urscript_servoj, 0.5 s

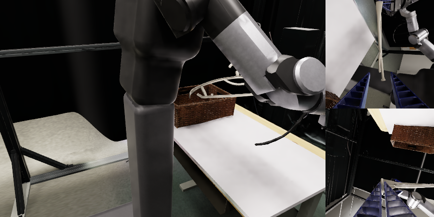R joints -39 -36 -4 -45 -110 85 -22, 476 -182 307, 32 91 -27, -94 26 -24, 8. L joints -78 41 -45 -32 125 106 110, 411 91 403, -34 -79 -51, -36 -39 85, 44. Camera -300 -676 594, 37 82 -43, 91 -41 0
servoj([-0.6821, -0.6306, -0.0734, -0.7843, -1.9182, 1.4910, -0.3888]) # right
rq_move(234) # right
servoj([-1.3630, 0.7231, -0.7837, -0.5653, 2.1849, 1.8499, 1.9283]) # left
rq_move(148) # left

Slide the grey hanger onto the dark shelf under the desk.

servoj([-0.3176, -0.6922, -0.0833, -1.3756, -1.8542, 1.3093, 0.0327]) # right
rq_move(255) # right
rq_move(144) # left
